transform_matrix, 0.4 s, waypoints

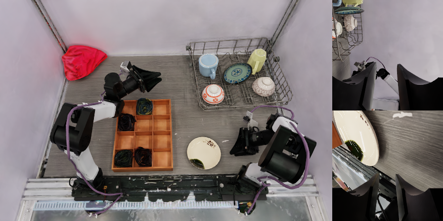R 133 -288 54, 11 63 -77, -2 -77 -64, 25. L 403 41 248, 57 -82 5, 3 8 100, 30. Camera -170 -5 965, 49 1 -87, -1 -100 -2
right matrix: 0.994 -0.024 0.108 0.133 -0.088 -0.769 0.633 -0.288 0.068 -0.638 -0.767 0.054; gripper: 0.025
left matrix: 0.824 0.030 0.566 0.403 0.562 0.084 -0.823 0.041 -0.072 0.996 0.052 0.248; gripper: 0.030

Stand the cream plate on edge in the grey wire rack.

right matrix: 0.985 -0.120 0.121 0.129 -0.170 -0.697 0.696 -0.271 0.000 -0.706 -0.708 0.052; gripper: 0.026
left matrix: 0.824 0.030 0.565 0.403 0.562 0.083 -0.823 0.041 -0.072 0.996 0.052 0.247
